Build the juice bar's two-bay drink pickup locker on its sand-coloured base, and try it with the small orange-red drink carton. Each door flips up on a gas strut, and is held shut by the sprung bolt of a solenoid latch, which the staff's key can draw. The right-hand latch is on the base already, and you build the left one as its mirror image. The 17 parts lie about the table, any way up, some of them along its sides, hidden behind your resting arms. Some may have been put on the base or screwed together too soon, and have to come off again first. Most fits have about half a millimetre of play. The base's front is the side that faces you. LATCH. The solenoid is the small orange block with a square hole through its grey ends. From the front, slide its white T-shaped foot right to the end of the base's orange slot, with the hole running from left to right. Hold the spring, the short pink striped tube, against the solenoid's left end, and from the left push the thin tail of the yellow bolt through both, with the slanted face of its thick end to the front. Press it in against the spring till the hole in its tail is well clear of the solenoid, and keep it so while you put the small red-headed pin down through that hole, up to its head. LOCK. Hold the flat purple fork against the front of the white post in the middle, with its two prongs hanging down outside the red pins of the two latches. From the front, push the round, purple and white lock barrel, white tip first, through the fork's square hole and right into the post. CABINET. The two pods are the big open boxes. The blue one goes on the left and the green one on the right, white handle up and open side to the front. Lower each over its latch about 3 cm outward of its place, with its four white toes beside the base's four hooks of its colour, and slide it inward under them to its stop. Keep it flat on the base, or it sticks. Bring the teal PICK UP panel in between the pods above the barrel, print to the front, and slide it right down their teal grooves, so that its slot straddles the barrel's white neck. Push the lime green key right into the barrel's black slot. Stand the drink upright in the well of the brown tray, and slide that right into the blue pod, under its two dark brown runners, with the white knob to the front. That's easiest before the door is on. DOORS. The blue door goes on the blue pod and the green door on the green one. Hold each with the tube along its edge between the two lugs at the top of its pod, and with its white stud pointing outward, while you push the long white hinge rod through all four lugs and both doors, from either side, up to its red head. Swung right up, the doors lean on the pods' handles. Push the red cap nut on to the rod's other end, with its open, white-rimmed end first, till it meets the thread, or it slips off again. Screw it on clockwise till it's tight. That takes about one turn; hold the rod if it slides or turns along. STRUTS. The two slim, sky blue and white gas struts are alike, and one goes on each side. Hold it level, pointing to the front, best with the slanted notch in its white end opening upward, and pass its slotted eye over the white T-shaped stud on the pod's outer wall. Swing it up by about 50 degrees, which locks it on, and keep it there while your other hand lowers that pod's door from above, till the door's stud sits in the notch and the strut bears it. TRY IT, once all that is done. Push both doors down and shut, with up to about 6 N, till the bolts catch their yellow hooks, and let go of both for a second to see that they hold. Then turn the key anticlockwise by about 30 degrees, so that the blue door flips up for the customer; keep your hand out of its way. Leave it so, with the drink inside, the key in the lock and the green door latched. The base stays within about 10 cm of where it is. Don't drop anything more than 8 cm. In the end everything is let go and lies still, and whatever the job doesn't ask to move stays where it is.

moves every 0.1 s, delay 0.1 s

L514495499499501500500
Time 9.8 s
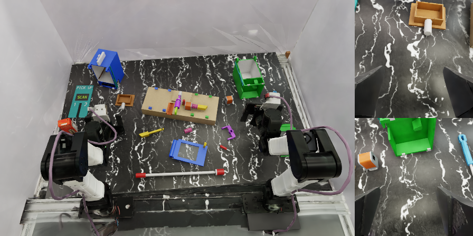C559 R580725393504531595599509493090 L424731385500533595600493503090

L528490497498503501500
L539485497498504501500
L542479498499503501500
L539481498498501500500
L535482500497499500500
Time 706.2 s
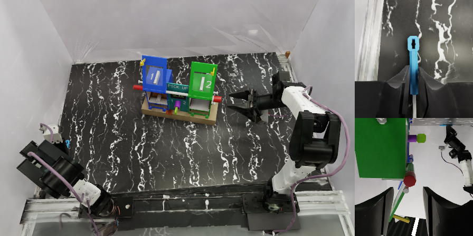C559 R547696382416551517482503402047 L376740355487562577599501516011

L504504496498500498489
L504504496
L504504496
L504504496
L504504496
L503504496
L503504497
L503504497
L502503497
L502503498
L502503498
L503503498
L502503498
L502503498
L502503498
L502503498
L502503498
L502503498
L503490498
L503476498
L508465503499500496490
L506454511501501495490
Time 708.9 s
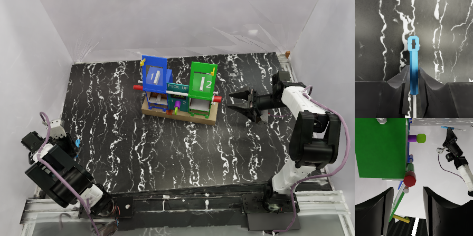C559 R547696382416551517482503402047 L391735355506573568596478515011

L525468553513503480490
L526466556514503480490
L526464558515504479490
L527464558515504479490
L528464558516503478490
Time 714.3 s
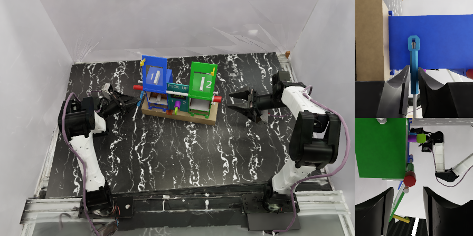C559 R547696382416551517482503402047 L455720406578500562501400499011

L503501499
L505501499
L506501498
L508501497
L508502497500499499490
L506502497
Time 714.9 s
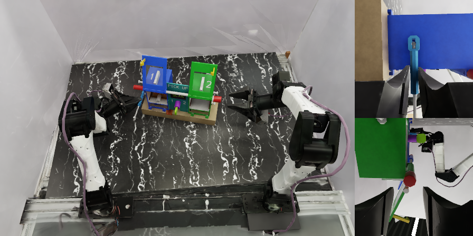C559 R547696382416551517482503402047 L456720406579500561501400499011

L504503497
L502504497
L502504497
L502505497
L502504498
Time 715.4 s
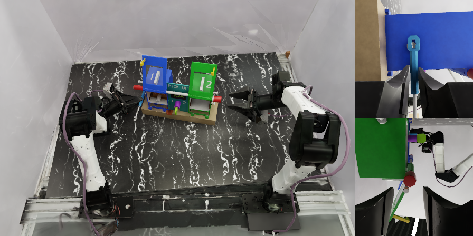C559 R547696382416551517482503402047 L457720406579499562501400497011

L502504499
L501503500
L500503499
L500504499
L500504499
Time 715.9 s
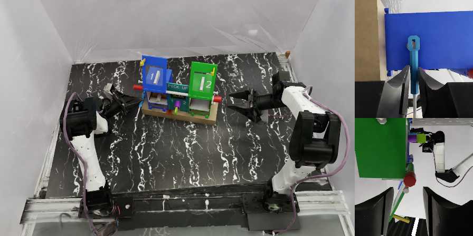C559 R547696382416551517482503402047 L457720406578499562501400498011

L500503500
L500503500
L500503500
L500503500
L500503500
L500503500
L500503500
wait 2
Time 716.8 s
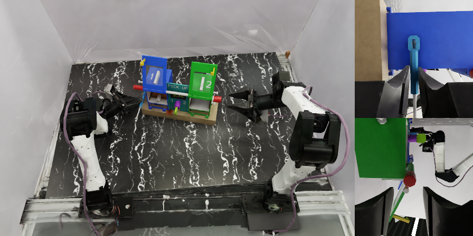C559 R547696382416551517482503402047 L457721405578500562500400499011

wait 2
L501499500
L503499500
L504499500
L505500499
L505500499
L505500500
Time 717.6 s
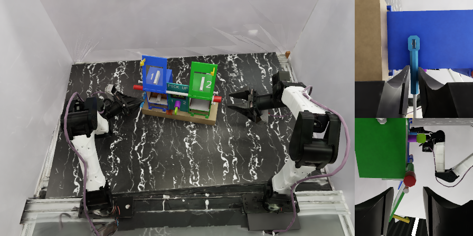C559 R547696382416551517482503402047 L458721405579500562500400499011

L504500500
L503500499
L503500499
L503500499
L503500499
L503500499
L503500499
L502500499
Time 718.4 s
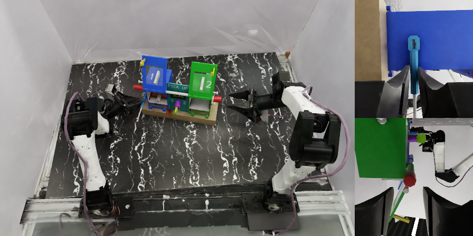C559 R547696382416551517482503402047 L459721405578499563500400498011

L502500499
L502500499
L502500499
L502500499
L502500499
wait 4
L502499499499502500490
L503498499
L503497499
L504496499
L503497499
L501498498
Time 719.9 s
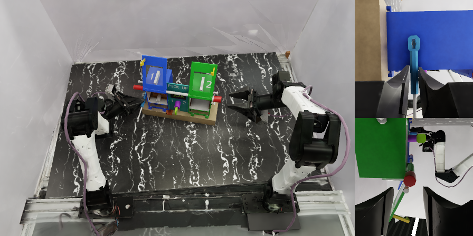C559 R547696382416551517482503402047 L459721405578500563500400499011

L501499497
L501500496
L502501497
L503502497
L504503499
L504505500
L504503501
L504502502
L504501503
L504500504
L503499503
L502498502
L502497501
L502495500
L504497499
L506498499
L508499499
L509500498
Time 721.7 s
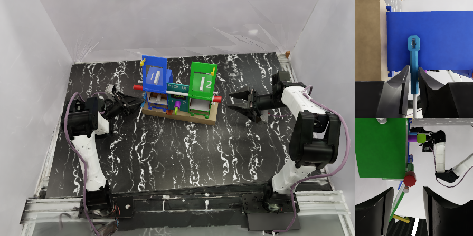C559 R547696382416551517482503402047 L459721405577500563500400499011

L509500498
L509500498
L508500498
L508500498
L508500498
L508500498
L508500498
L508500498
L508500498
L508500498
L508500498
L508500498
L508500498
L506499499
L503498499
L502497500
L501496500
L501497499
L501498498
L501499497
L500500496
L502501496
L503502497500503500490
L503503498500503500490
L503504500500503500490
L504503501500503500490
L504502502500503500490
L504501503500503500490
L504500504500503500490
L503499503
L501498502
L501497501
L501496500
L504497499
L506498499500503500490
L507499498500503500490
L508500498500503500490
L508500498500503500490
L508500498500503500490
L508500498500503500490
L508500498500503500490
L508500498
L508500498
L508500498500503500490
L508500498500503500490
L508500498500503500490
L508500498
L508500498
L508500498500503500490
L508500498
L503500499
L498500501
L498500501
L495500501
L492500502500503501490
L490500502500503501490
L488500503
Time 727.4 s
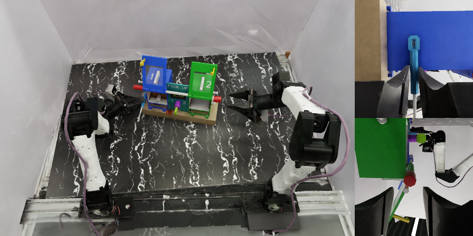C559 R547696382416551517482503402047 L459721405578500563500400500011

L485500503
L483500504
L484500504
L485500503
L486501503
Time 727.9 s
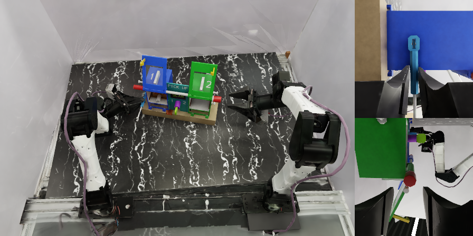C559 R547696382416551517482503402047 L459721405579501561500400501011

L486501503
L486501503
L486501503
L488500503
L492499504
L497500502
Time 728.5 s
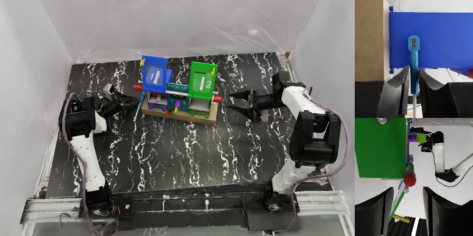C559 R547696382416551517482503402047 L455721406579501561500400501011

hold
hold
hold
L500498501
L500497501
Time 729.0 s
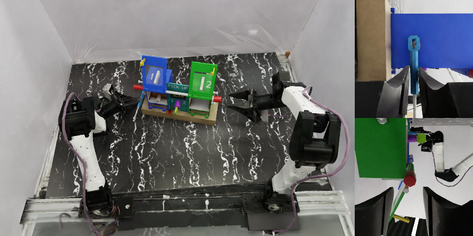C559 R547696382416551517482503402047 L455721406580501560501400501011

L500498501
L500498501
hold
hold
hold
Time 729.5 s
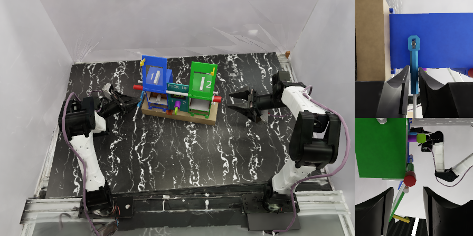C559 R547696382416551517482503402047 L455721406580500561501400499011

hold
L502499500
L505499499
L505499499
L506499498
L508500497
L509500497
L508500497
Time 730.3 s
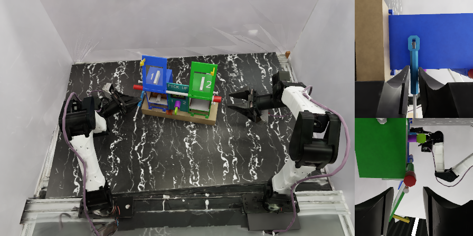C559 R547696382416551517482503402047 L456721406579500561501400499011

L505500496
L504500496
L503500496
L503500497
L503499498
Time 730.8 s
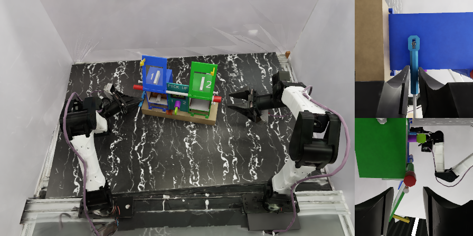C559 R547696382416551517482503402047 L457721406579500561501400499011

L502498499
L501497499
L500497499
L499497500
L499496501
